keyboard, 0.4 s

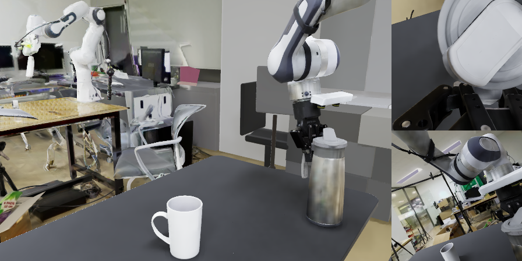R 340 309 886, 15 97 -21, -84 1 -54, 25. Camera 483, 0 25 97, 100 0 0

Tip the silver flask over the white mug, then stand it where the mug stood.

> x25
